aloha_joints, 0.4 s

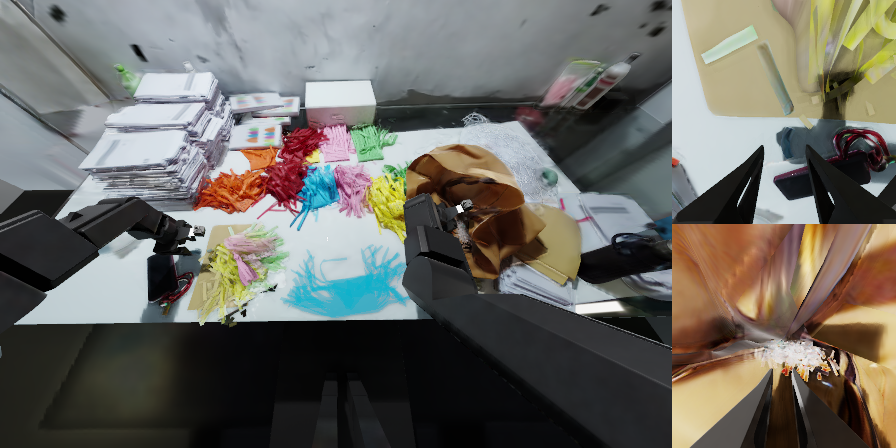R joints -30 -5 -19 -46 -33 -69 -15, 551 -397 44, 5 -83 -55, -100 -6 0, 21. L joints 36 -54 -56 51 -17 -62 4, 465 525 44, 0 -4 -100, -99 -13 0, 50. Torso joints 23. Base. Camera 218 27 641, 49 0 -87, 0 -100 0
[0.633, -0.949, -0.985, 0.892, -0.304, -1.090, 0.077, 0.50, -0.527, -0.080, -0.332, -0.805, -0.573, -1.203, -0.268, 0.21, 0.023, 0.000, 0.000, 0.000]

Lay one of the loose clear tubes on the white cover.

[0.633, -0.949, -0.985, 0.892, -0.304, -1.090, 0.077, 0.50, -0.542, -0.083, -0.366, -0.772, -0.580, -1.197, -0.294, 0.22, 0.023, 0.000, 0.000, -0.001]
